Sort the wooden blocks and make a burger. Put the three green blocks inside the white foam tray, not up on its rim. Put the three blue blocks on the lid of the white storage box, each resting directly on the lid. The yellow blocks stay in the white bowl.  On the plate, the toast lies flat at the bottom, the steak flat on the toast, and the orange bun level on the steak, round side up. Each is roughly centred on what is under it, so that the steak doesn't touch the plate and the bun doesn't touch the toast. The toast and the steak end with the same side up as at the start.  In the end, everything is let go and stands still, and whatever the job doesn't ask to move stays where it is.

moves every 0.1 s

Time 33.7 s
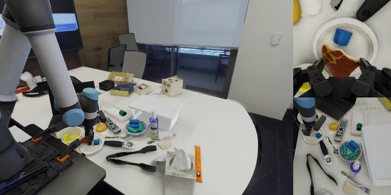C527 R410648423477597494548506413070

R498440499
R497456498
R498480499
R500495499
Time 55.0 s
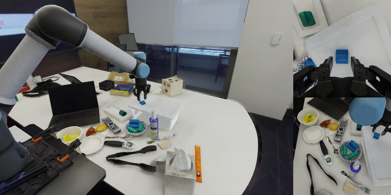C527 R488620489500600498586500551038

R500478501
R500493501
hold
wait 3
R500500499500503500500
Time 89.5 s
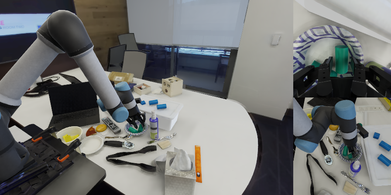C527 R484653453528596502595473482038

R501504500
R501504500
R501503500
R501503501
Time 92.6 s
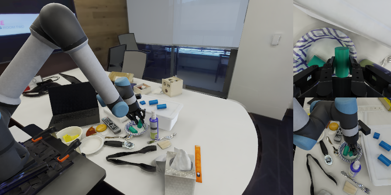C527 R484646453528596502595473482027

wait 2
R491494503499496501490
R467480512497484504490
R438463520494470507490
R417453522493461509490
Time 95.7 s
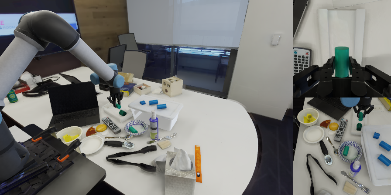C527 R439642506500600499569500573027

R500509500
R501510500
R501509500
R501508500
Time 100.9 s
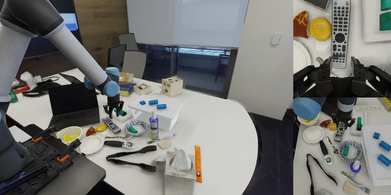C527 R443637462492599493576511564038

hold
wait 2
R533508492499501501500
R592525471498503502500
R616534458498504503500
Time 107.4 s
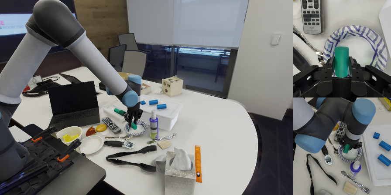C527 R472646450489599491577514562027

R450463546503495496490
R414442569505493494490
R415447560504493495490
R452472530502496498490
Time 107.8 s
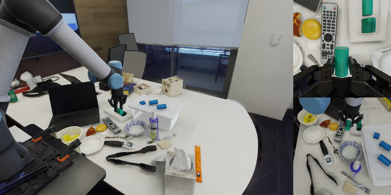C527 R448629470495600495573507568027

R486493507
hold
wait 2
R497504513
R488514549501499498490
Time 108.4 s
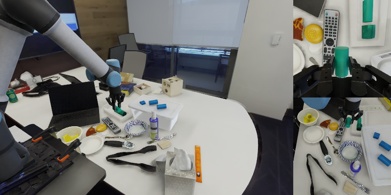C527 R446628472496600495572507569027

R473527591502497497490
R454538615503495496490
R444540609503495497490
R452532576502497498490
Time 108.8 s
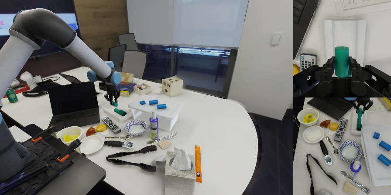C527 R434639508500600498569501572027

R474517535
R492506508
R499502500
R500502500
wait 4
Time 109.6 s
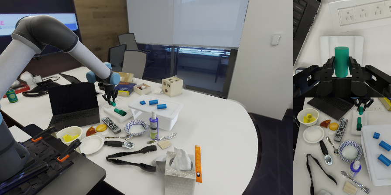C527 R427643517501600499569500573027

R500505500
R500508500
R500509500
R500508501
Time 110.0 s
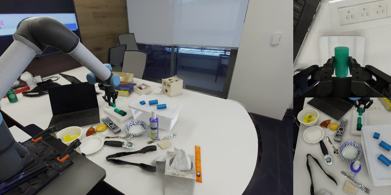C527 R427645517501600499569501573027

R500507501
R500507501
R500506501
R500506501
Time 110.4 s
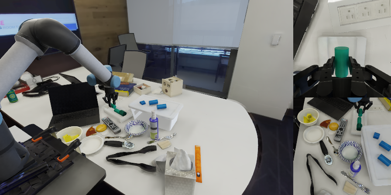C527 R427648517501600499568501573027

R500505501
R500505500
R500504501
R500504501
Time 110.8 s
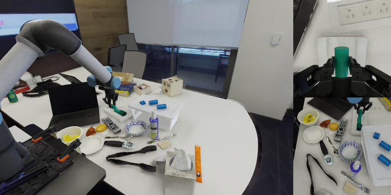C527 R427650517501600499568501573027

R500504500
R500503500
R500503500
R500503500
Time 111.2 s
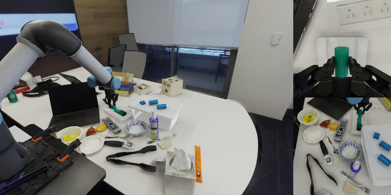C527 R427651517501600499568500573027

R501503500
R501503500
R501503500
R501503500
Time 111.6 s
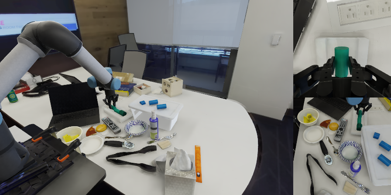C527 R427652517501600499568501573027

R501503501
R501503501
R501503500
R500502500
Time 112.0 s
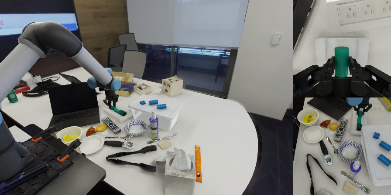C527 R427653517501600499568500573027

hold
hold
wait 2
R501500500500500500514
R501500500500500500508
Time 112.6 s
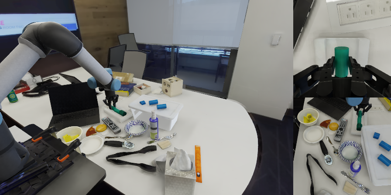C527 R427653517501600499568500573030

R501500500500500500508
R500500500
hold
hold
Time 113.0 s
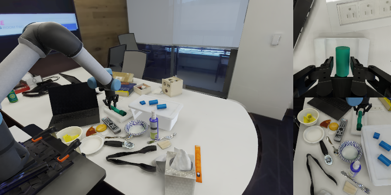C527 R427653517501600499568500573035

hold
hold
R501476501
R501433501
R500415500
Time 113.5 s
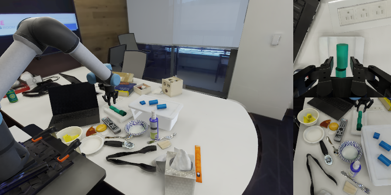C527 R427640517500600498568501573035

R500442499
R500481499
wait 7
R501498500
R506497497500503500500
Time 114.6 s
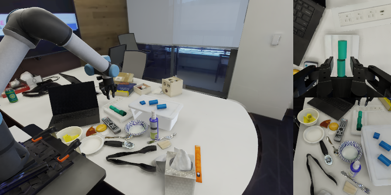C527 R428631517501600499569500573035

R513496493500508500500
R520494488500514500500
R526492485500518500500
R531490480500522500500
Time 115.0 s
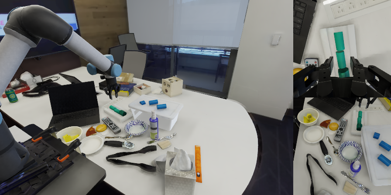C527 R435629512501600499580500560035

R536489477500526500500
R540488472500530500500
R543487468500532500500
R545486464501535500500
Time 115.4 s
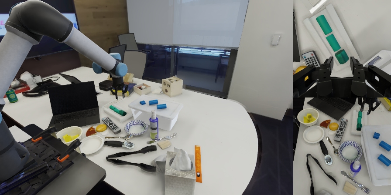C527 R448625503500600498595500531035

R546485460501537499500
R547484457501539499500
R547484454500541500500
R546484451500542500500
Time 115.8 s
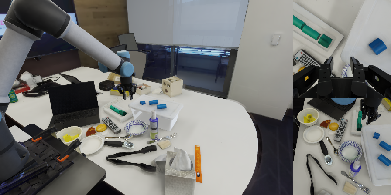C527 R464619488501600499599499483035

R544484448500543500500
R542484446501543500500
R540484445501544500500
R537485444501543500500
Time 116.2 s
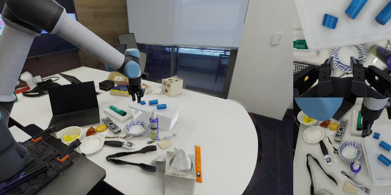C527 R481613465500600499571500429035

R533486444500543500500
R530486444500541500500
R527487445500541500500
R523488447500539500500
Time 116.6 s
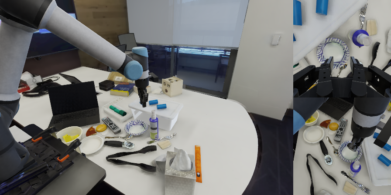C527 R492608445500600499526499403035

R520489449501537500500
R516489452501534500500
R514490456501531500500
R511492461500529500500
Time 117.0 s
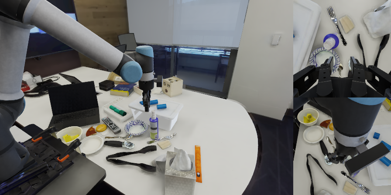C527 R497605429500600500488500401035

R509493466500525500500
R507494471500521500500
R505495477500517500500
R503497483500513501500
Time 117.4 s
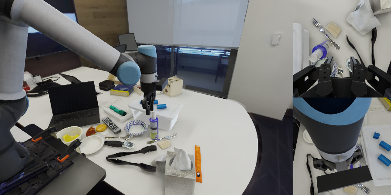C527 R500602417500600500459500409035

R501498490500508501500
R501499496500503500500
R501500499
hold
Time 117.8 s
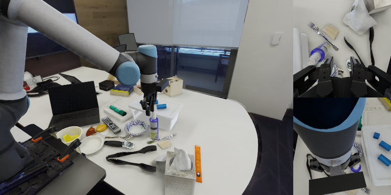C527 R500602415500600500455500411035

hold
hold
R502503501500502500500
R508513503500506500500
R517528505500512500500
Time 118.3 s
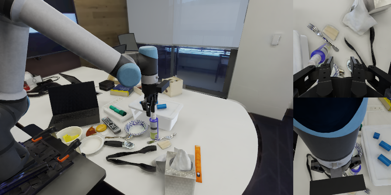C527 R501603415500600500452500412035

R524543508500518500500
R528556509500523501500
R529565509500526501500
R528572509500527500500
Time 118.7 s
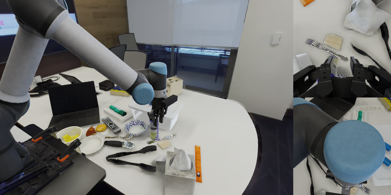C527 R511621418500600500431500428035

R524573508500527500500
R520571507500525500500
R514563505500522500500
R509551504500517500500
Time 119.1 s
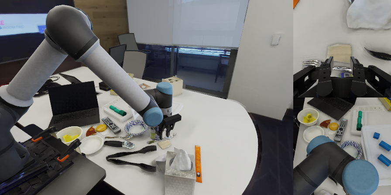C527 R519648420500600500410500456035

R505533503500511500500
R502516502500505500500
R500505501
R499503501
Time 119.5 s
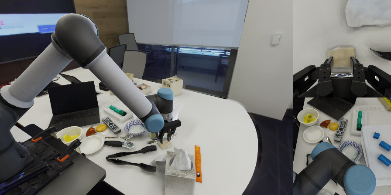C527 R520654420500600500407500462035

R499502501
R499502501
R500502501
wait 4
R500500500500500501540
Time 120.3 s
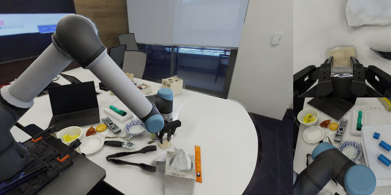C527 R520654420500600500407500462036

R500500500500500501540
R500503500500500500540
R500505500500501500532
R500507500500501500520
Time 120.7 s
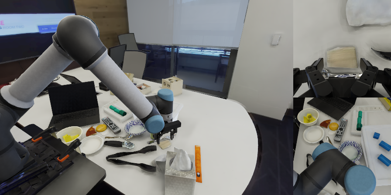C527 R520655420500600500407500462074

R500506500500501500507
R500505499
R499504499
R499504500
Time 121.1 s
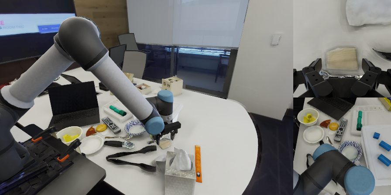C527 R520657420500600500407500463081

R499505500
R500504500
R500503499
R500503499
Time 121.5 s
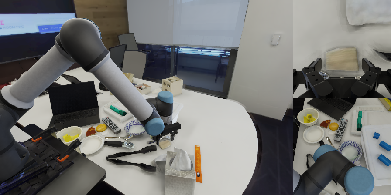C527 R520658421500600500407500463081

R500503499
R500503499
R500503500
R500503500
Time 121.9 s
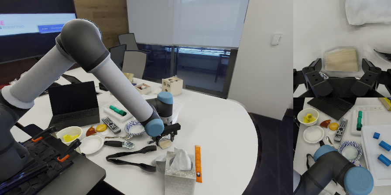C527 R520659421500600500407500463081

R501503499
R501503499
R501503499
R501502500
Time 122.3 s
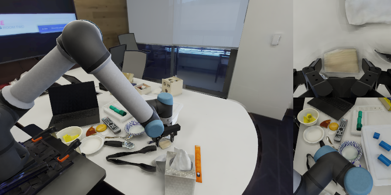C527 R520660420500600500407500463081

hold
hold
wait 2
R500500499500500500460
R500500499500500500460
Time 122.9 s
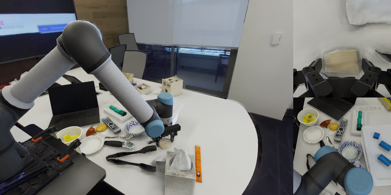C527 R520660421500600500407500463081

R500499499500500500460
R500498500500500500460
R500496500500500500460
R500496500500500500460
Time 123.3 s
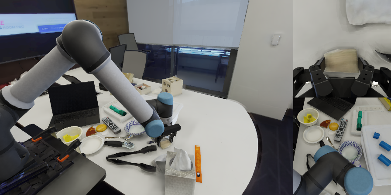C527 R520660420500600500407500463065

R499496500
hold
hold
R500498500
R500498500
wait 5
R501485500
R502457500
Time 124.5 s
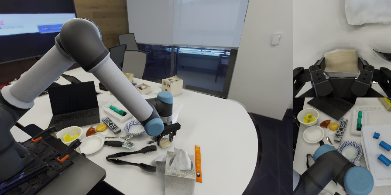C527 R519658420500600500407500463065

R501446500
R500464500
R499490499
R500501499
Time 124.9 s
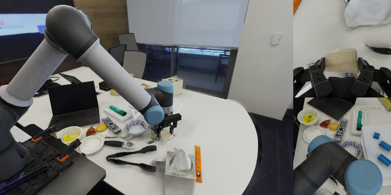C527 R520645421500600500407500463065

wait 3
R496496498
R485484494500497501490
R468467489500494501490
R451452483500491500490
R435445478500489500490
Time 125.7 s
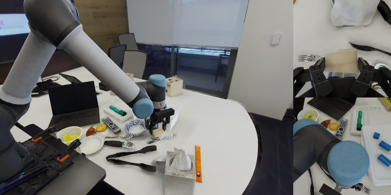C527 R507633416499600500410499456065

R423444475500487499490
R414449473500486500490
R411457473501487499490
R413467475500488500490
